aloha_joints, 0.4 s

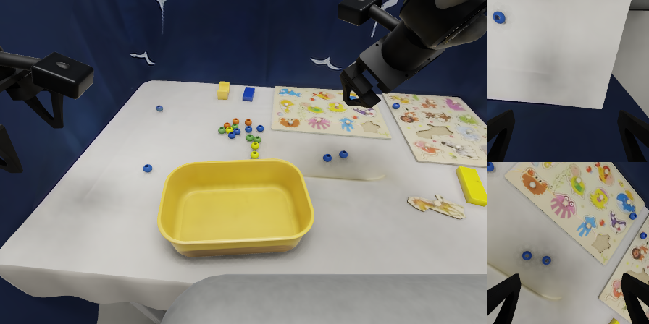R joints -133 48 -112 -107 114 42 12, 444 -154 186, 56 -2 -83, 49 -80 35, 89. L joints -95 106 -73 -128 9 13 -92, 304 341 179, -4 0 -100, -100 -1 4, 90. Torso joints 400. Base. Camera 61 61 390, 70 0 -72, 0 -100 0
[-1.655, 1.855, -1.282, -2.233, 0.162, 0.232, -1.602, 1.00, -2.325, 0.839, -1.947, -1.864, 1.982, 0.731, 0.203, 0.99, 0.400, 0.000, 0.000, 0.000]

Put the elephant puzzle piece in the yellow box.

[-1.655, 1.855, -1.282, -2.233, 0.161, 0.232, -1.602, 1.00, -2.325, 0.839, -1.947, -1.864, 1.982, 0.731, 0.203, 0.99, 0.400, 0.019, 0.008, 0.005]
